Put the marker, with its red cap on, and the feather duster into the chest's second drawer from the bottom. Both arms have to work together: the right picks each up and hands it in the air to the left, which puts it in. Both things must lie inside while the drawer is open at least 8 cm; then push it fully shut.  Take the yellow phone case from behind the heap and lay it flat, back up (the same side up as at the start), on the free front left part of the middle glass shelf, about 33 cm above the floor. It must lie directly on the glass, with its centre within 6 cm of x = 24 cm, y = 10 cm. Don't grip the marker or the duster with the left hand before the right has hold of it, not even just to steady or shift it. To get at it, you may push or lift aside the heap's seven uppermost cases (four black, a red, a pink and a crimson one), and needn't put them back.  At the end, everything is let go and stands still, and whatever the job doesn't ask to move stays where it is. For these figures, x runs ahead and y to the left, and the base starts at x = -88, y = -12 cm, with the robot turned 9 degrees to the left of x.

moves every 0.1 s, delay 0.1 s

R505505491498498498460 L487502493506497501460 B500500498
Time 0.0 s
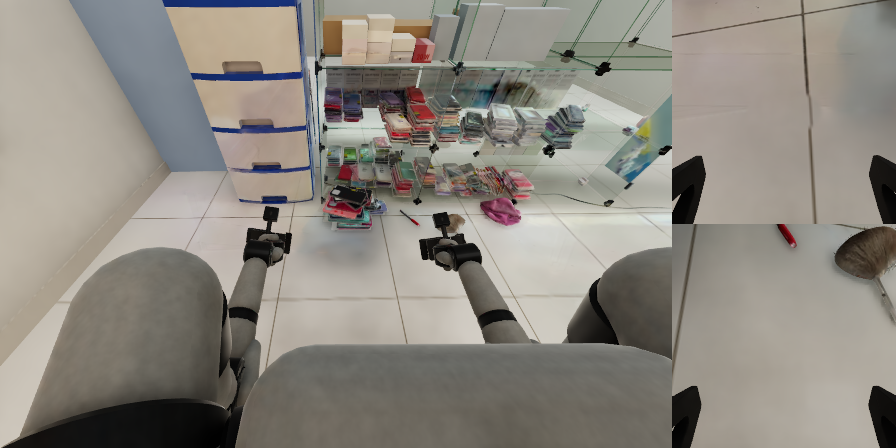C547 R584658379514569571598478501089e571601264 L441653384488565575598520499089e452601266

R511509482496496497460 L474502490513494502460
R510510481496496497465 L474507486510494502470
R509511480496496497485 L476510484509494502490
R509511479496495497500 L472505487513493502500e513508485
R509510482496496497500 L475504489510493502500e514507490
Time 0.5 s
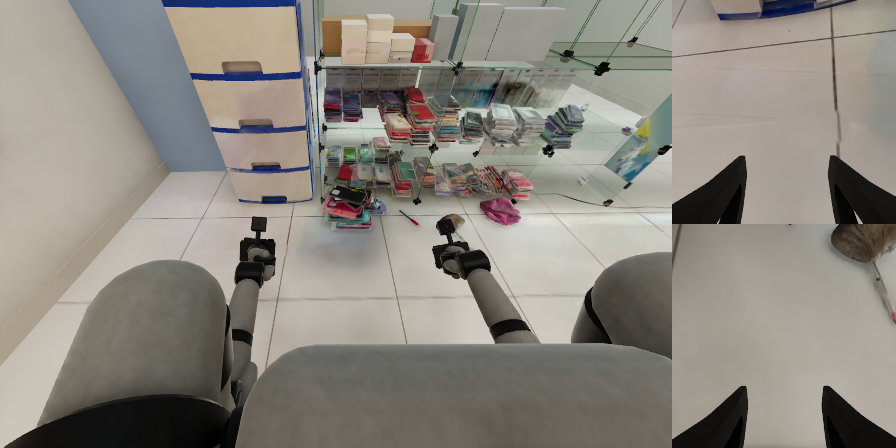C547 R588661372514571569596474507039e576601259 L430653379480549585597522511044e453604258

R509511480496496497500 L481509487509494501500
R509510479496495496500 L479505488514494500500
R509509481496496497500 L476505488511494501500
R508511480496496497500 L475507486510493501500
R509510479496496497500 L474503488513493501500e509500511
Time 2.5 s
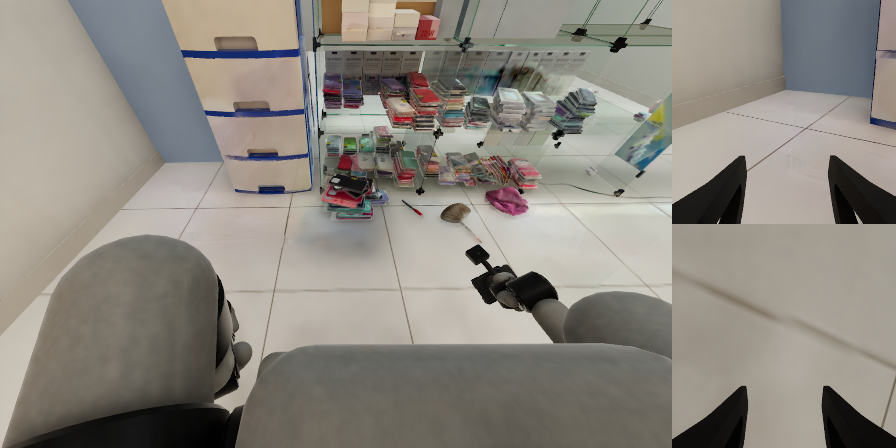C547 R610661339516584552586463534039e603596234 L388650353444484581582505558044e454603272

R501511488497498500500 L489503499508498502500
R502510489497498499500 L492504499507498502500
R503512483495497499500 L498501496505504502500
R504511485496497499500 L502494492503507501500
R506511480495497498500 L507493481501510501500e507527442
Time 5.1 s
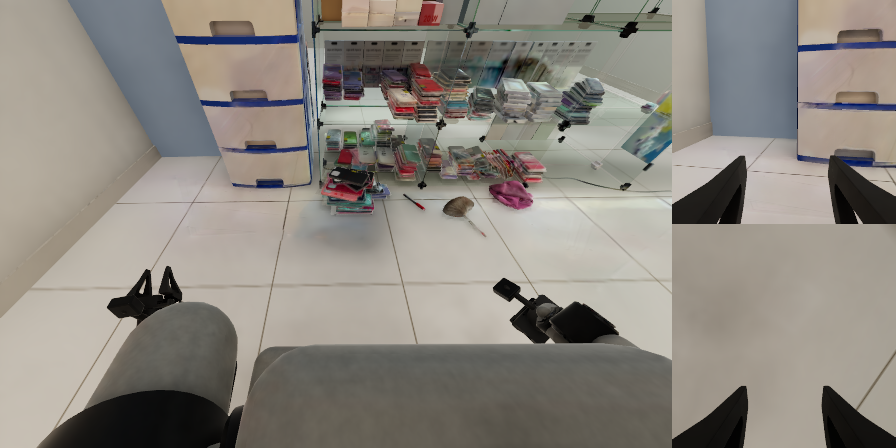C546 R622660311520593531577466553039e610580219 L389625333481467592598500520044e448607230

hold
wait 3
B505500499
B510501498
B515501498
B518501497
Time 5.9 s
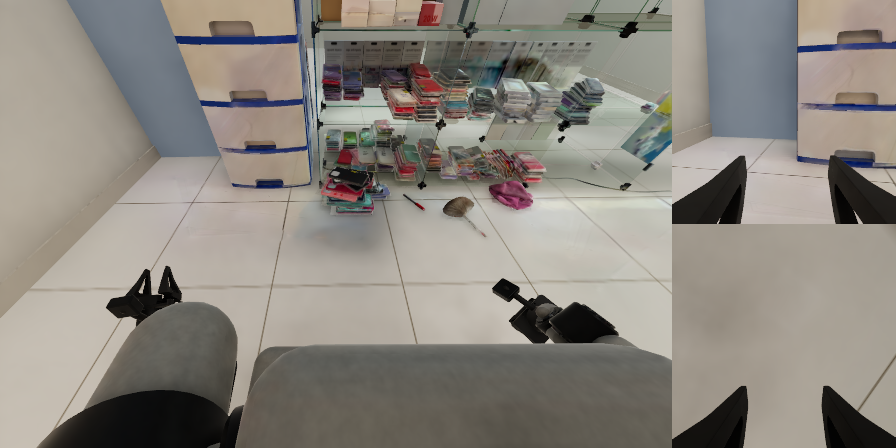C546 R622660311520593531577466554039e610580220 L389625333482466592598501520044e448607231

B519501497
B519501496
B519502496
B519502496
B519502497
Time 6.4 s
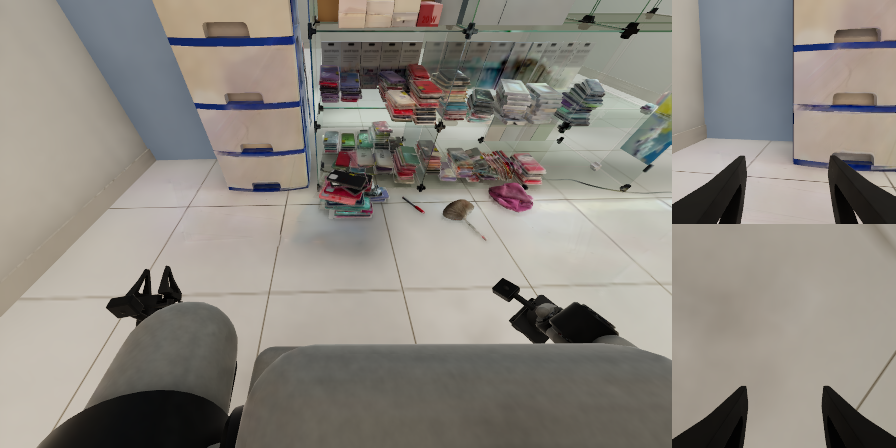C547 R624661311519593531576466555039e613582220 L391627330480466592598501521044e452609228

B519502497
B519502497
B519502497
B519502496
B519502496
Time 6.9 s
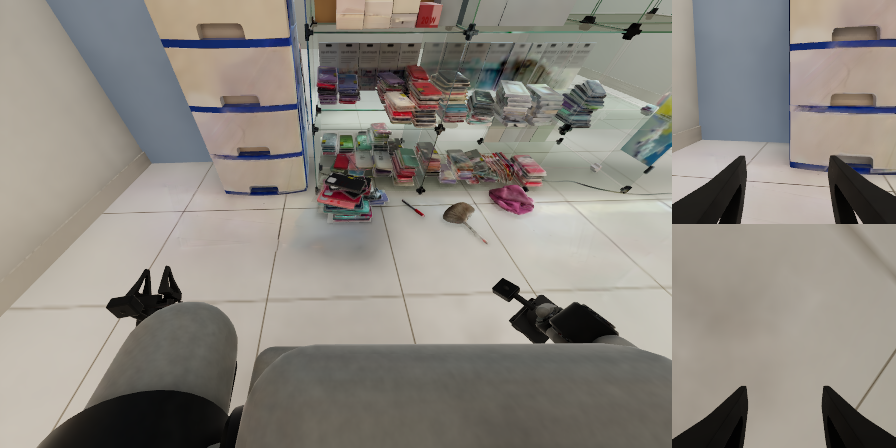C546 R622658313519593531577466554039e610578221 L389623335481466592598501520044e449605232

B519501496
B519501497
B519502497
B519502497
B519502496
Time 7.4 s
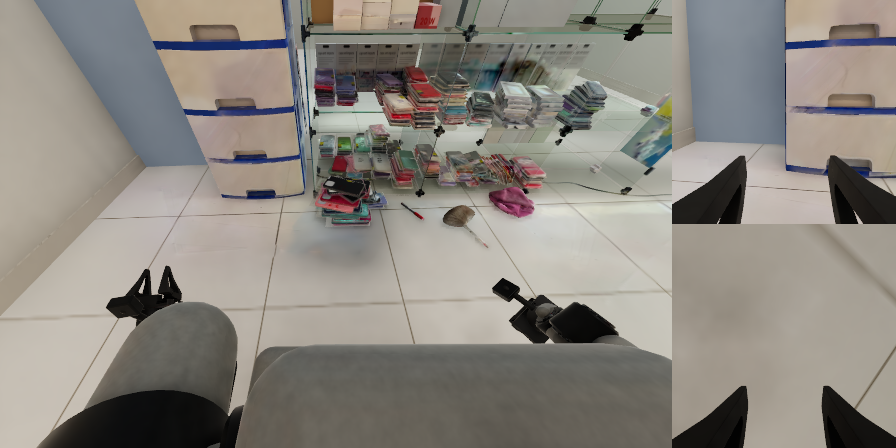C547 R623660310519593531576466555039e612581219 L390625330480466592598501521044e450607228

B519502496
B519501497
B519502497
B519502497
B519502496
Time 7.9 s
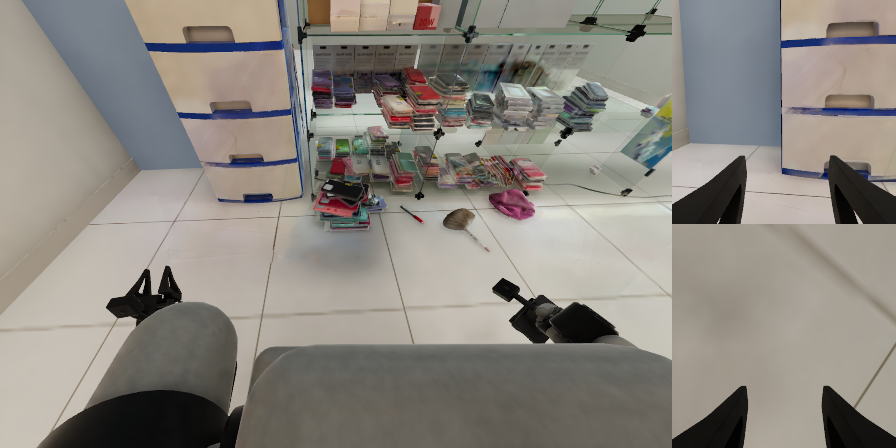C546 R622658313519593531577466555039e611578222 L389623333481466592598501521044e450605231

B519502496
B519501497
B519501497
B519501497
B519501496
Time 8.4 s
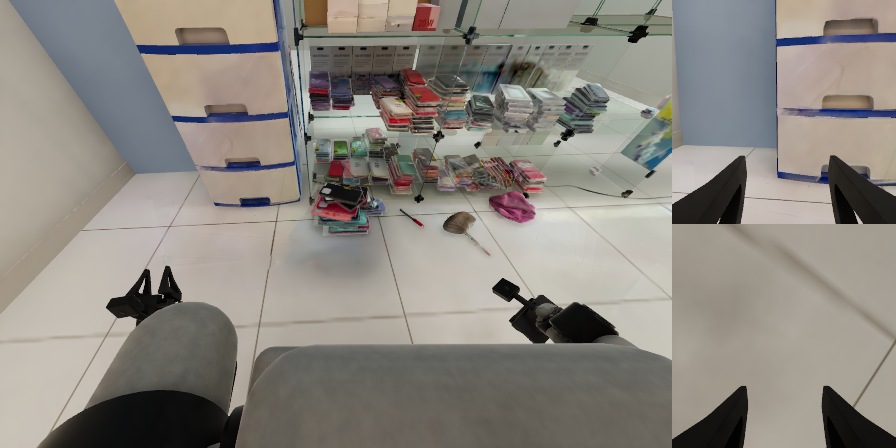C546 R621658312520593531577466554039e609578221 L388623335482466592598501520044e448605232

B519501496
B519501497
B519501497
B519501497
B519501496
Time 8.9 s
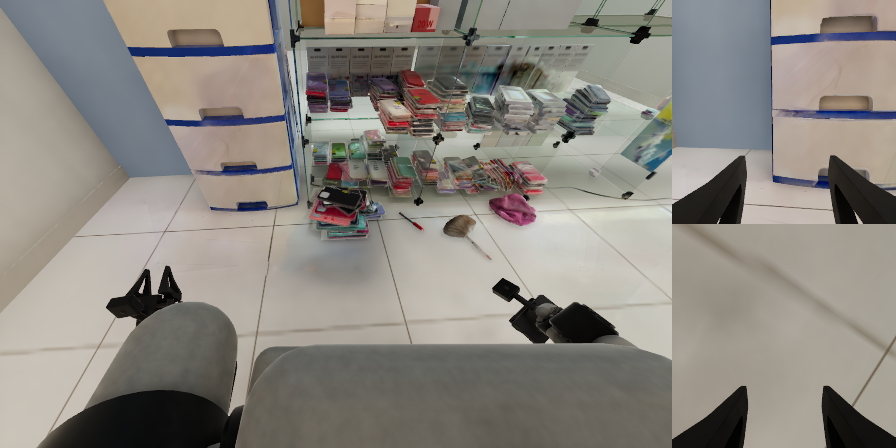C547 R623661312519593531577466554039e611581220 L390626332481466592598501521044e450608230

B519501496
B519501496
B519501497
B519501497
B519501497
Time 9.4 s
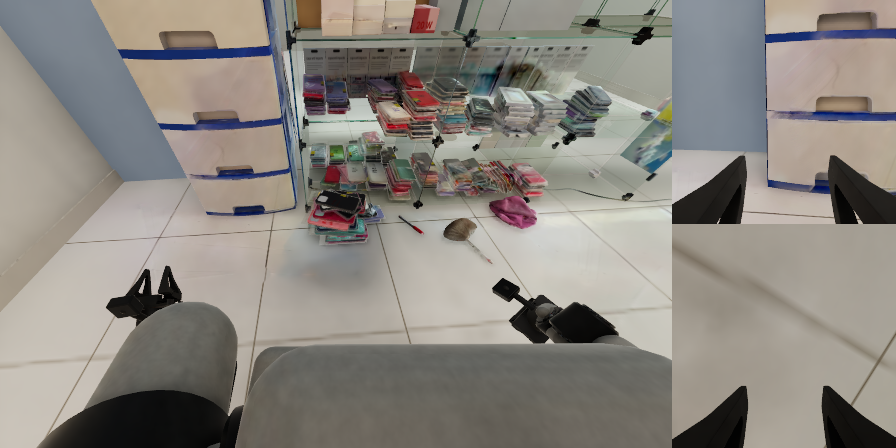C545 R621658314519593531577466554039e610579223 L388623335481466592598501520044e448606233

B519501497
B519501496
B520501496
B520501496
B519500497
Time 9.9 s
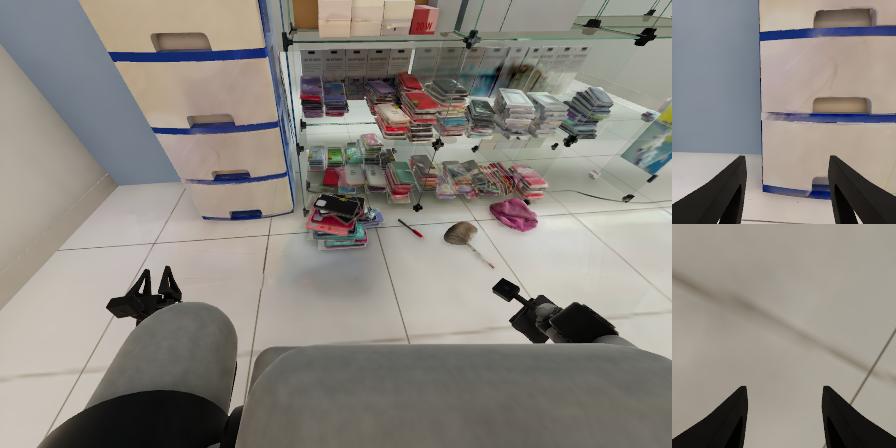C546 R621658309519593531576466555039e610579217 L388623328480466592598501521044e449605226

B519500497
B519500497
B519500497
B519500496
B519500496
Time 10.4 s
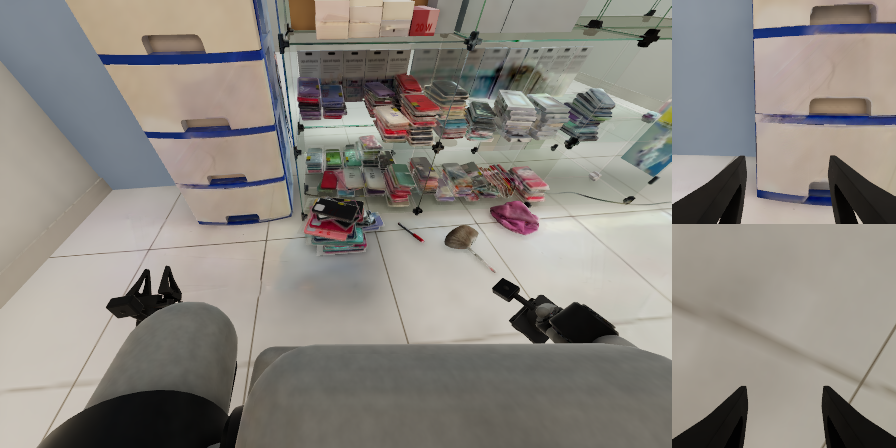C546 R625661307519593531577466554039e613581215 L392626328481466592598501520044e452608226

B519500496
B519500497
B519500497
B519500497
B519500496
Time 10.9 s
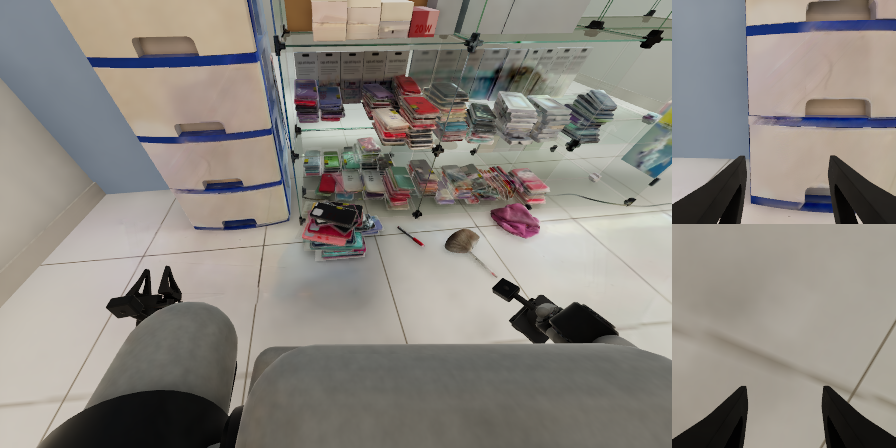C546 R620659313519593531577466554039e609579222 L388624333481466592598501521044e448606231

B519500496
B519500496
B519500497
B520500497
B520500497
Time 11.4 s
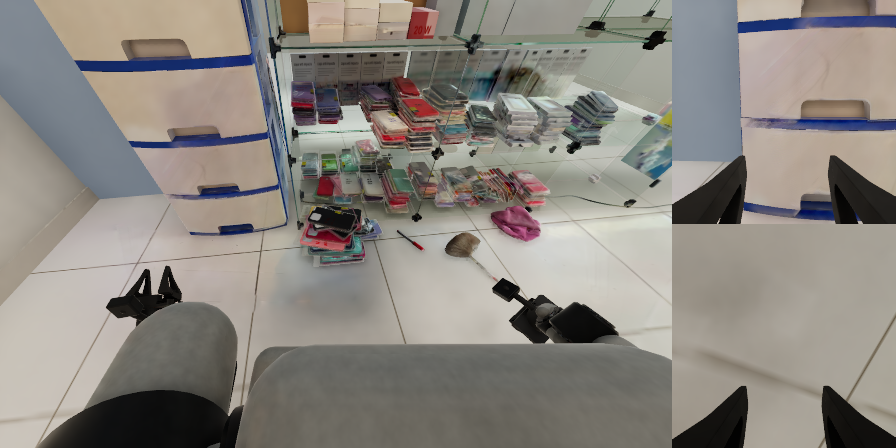C546 R622660317519593531576466555039e611580225 L389625335480466592598501521044e450607234

B520500497
B519500496
B519500496
B519500496
B519500497
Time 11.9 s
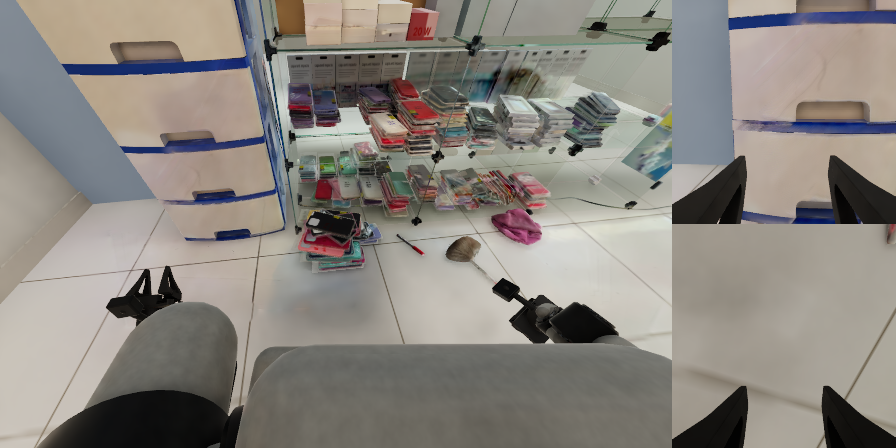C547 R623659309519593531577466554039e611580218 L390625330481466592598501520044e450607228

B519500497
B519500497
B519499497
B519499497
B519499496
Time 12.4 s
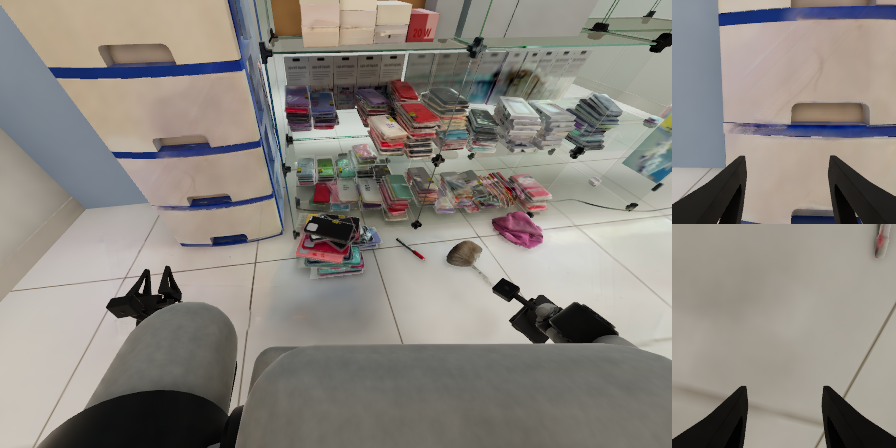C546 R622659311519593531577466554039e611580220 L390624333481466592598501520044e449606231

B519500496
B519500496
B519500497
B519500497
B519500497
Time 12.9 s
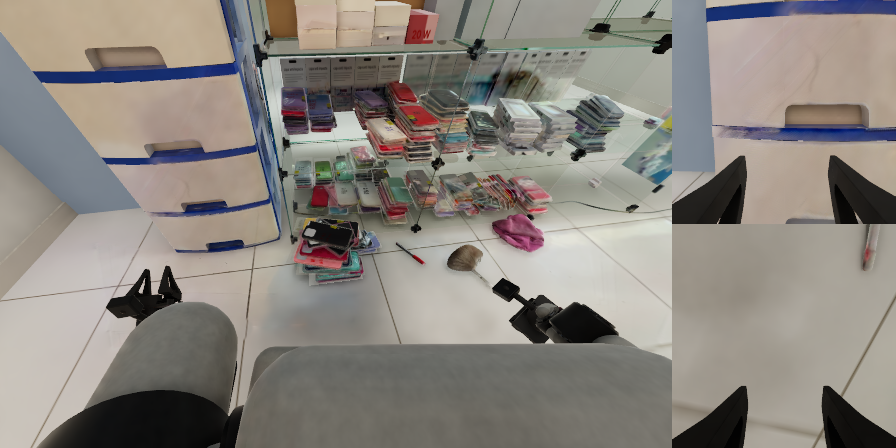C546 R621659313519593531576466555039e610579221 L388624332480466592598501521044e448606230

B519500497
B519500496
B520500496
B520500496
B520500497
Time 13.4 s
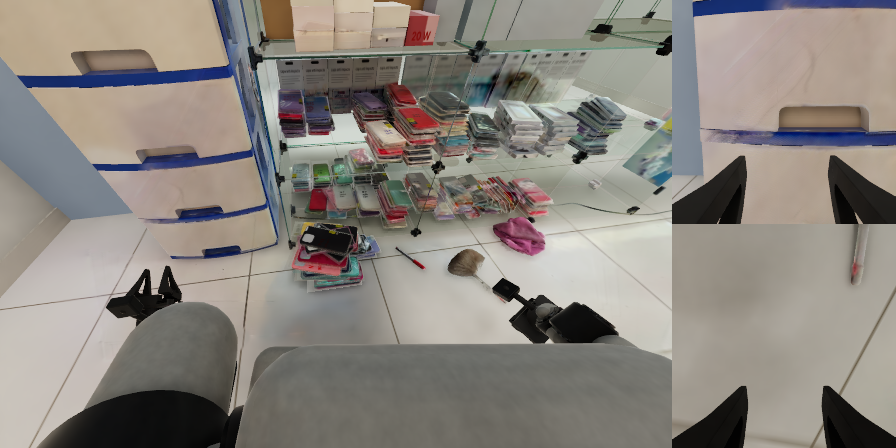C547 R621662310519593531577466554039e609583219 L388627331481466592598501521044e448610229

B519500497
B519500497
B519500496
B519500496
B519500497
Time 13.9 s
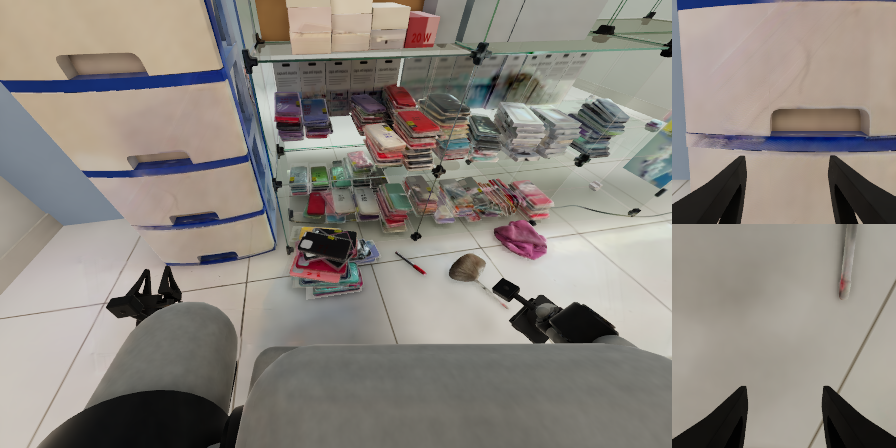C546 R623663314519593531576466555039e612583222 L390628331480466592598501522044e451610230

B519500497
B519500497
B519500496
B519500496
B519500496
